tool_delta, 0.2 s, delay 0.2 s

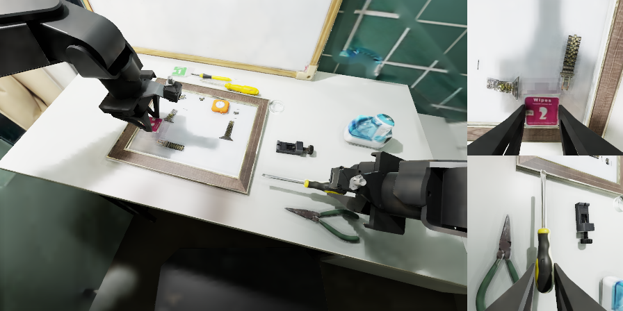R 176 339 127, -39 83 40, 21 -34 92, 21. L -179 353 286, 13 99 -3, -22 0 -98, 36. Base. Camera 393, 0 87 49, 100 0 0

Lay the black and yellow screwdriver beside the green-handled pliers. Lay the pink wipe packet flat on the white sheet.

R490500510499500501479 L499501510499500502490
